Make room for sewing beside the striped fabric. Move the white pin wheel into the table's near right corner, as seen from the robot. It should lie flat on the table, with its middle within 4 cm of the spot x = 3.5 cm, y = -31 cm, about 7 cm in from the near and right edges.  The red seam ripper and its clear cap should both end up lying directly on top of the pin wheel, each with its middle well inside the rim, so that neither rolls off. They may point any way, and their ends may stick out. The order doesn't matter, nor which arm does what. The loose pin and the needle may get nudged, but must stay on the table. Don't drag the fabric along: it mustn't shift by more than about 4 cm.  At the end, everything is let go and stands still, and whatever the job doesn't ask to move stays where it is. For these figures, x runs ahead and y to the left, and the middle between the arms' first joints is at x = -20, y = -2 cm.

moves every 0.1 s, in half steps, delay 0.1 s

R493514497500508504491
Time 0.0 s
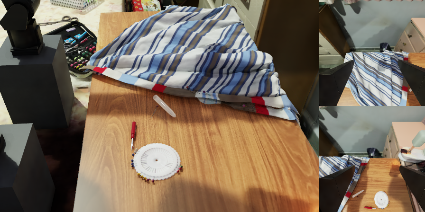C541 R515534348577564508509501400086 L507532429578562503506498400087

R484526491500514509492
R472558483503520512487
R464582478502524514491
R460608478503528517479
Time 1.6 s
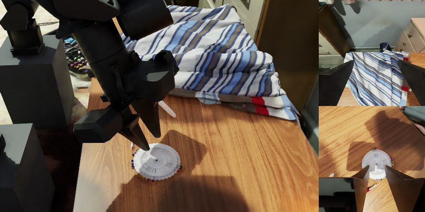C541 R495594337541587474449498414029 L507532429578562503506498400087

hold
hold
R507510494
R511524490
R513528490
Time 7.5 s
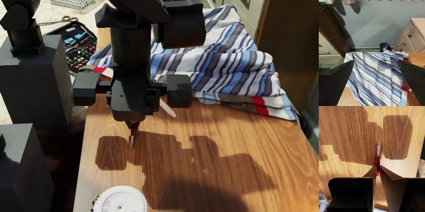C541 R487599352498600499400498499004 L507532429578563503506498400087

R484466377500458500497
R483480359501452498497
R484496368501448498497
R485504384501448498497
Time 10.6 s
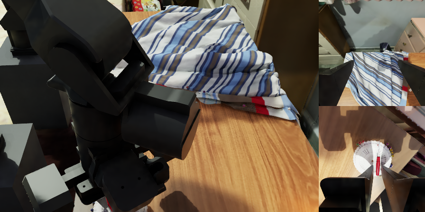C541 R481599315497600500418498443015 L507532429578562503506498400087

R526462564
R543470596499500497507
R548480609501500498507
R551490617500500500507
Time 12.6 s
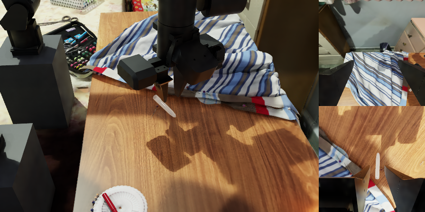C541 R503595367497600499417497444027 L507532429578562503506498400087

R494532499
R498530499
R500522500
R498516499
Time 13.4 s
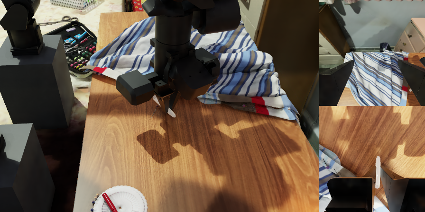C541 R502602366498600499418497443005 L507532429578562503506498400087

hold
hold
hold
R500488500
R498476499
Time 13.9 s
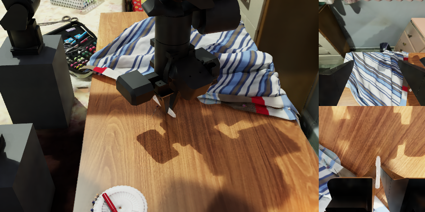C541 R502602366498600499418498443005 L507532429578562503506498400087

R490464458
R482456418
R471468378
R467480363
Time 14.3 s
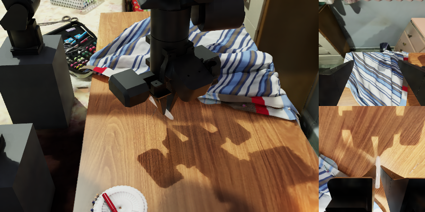C541 R500595356498600499417498444005 L507532429578562503506498400087

R464492353
R463498355
R467504372
R471510387
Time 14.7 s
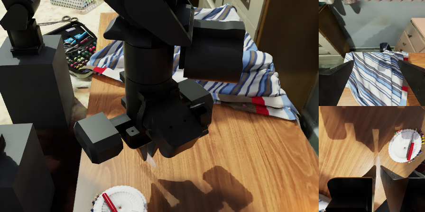C541 R493594327497600500417498444005 L507532429578562503506498400087

R484512427
R489516456
R495510482
R499504493
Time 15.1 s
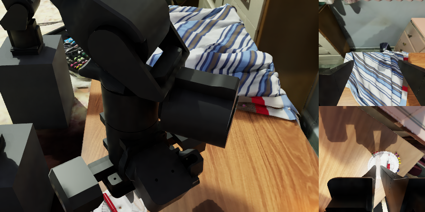C541 R489596313497600500417498444005 L507532429578562503506498400087

hold
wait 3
R499508502
R497518503
R497520503
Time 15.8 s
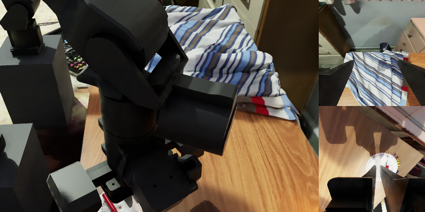C541 R489598313497600500418498443005 L507532429578562503506498400087

R500518500
R500512500
R500508500
R500504500500500500515
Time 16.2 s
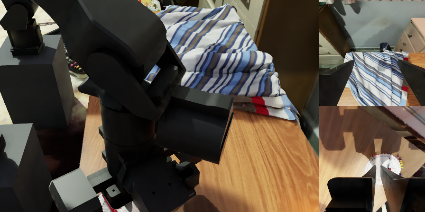C541 R489601313497600500418498443005 L507532429578562503506498400087

R499502502500500500515
R502502501500500500513
hold
hold
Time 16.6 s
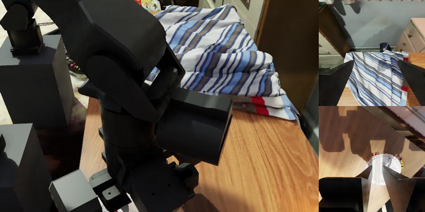C541 R489601313497600500418498443018 L507532429578562503506498400087

hold
hold
R500486500
R500472500
R500434500500500500525
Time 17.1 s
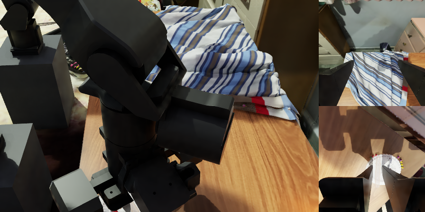C541 R489600313498600500418498443017 L507532429578562503506498400087

R498404499500500500525
R501414498498500499521
R499444502500500500505
R499476502500500500505
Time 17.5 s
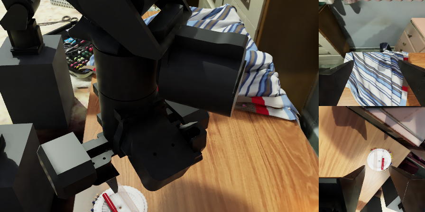C541 R489584313497600500418498443048 L507532429578562503506498400087

R500490500
hold
hold
hold
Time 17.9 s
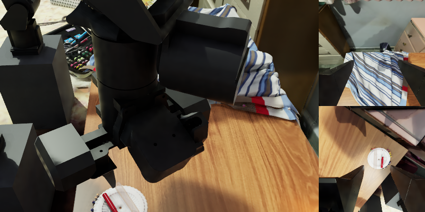C541 R489582313497600500418498443050 L507532429578562503506498400087

hold
hold
hold
hold
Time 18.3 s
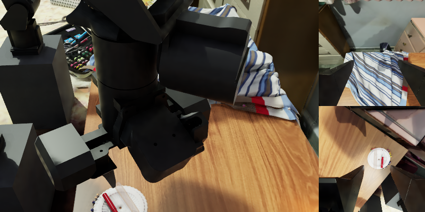C541 R489582313497600500418498443050 L507532429578562503506498400087

hold
hold
hold
hold
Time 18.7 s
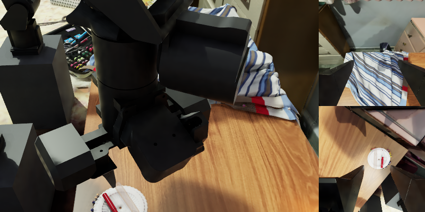C541 R489582313497600500418498443050 L507532429578563503506498400087

hold
hold
hold
hold
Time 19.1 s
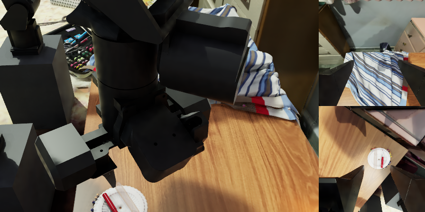C541 R489582313497600500418498443050 L507532429578563503506498400087

done
